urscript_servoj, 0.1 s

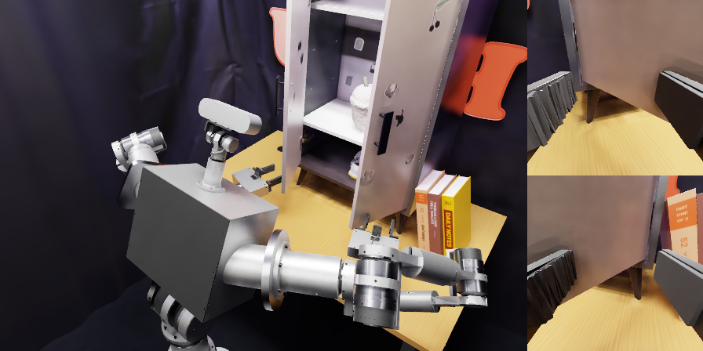R joints -25 49 -6 -100 122 -83 -55, 684 -210 169, 94 32 7, 32 -95 2, 72. L joints 52 56 -34 -96 75 59 -116, 683 235 168, 94 -32 7, -32 -95 -1, 72. Base. Camera -314 -572 1033, 62 55 -56, 66 -75 0
servoj([-0.4307, 0.8467, -0.1058, -1.7444, 2.1258, -1.4561, -0.9634]) # right
rq_move(0) # right
servoj([0.8999, 0.9755, -0.5878, -1.6768, 1.3004, 1.0342, -2.0274]) # left
rq_move(1) # left
set_base([0.000, 0.000, 0.0000])

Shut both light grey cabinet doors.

servoj([-0.3826, 0.9409, -0.0794, -1.6935, 2.2023, -1.4388, -1.0254]) # right
servoj([0.8226, 1.0805, -0.5858, -1.6266, 1.2342, 1.0311, -1.9258]) # left
rq_move(0) # left
set_base([0.000, 0.000, -0.0006])
